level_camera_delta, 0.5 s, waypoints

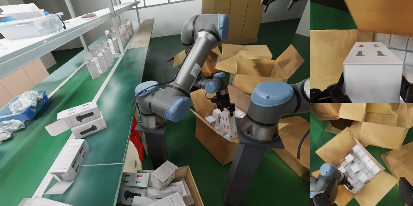R 555 138 825, 13 86 49, 96 1 -27, 88. L 443 803 856, 19 93 -33, -48 38 79, 70. Camera 1314, -8 59 81, 99 13 0

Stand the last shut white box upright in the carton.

L510642528504506502500
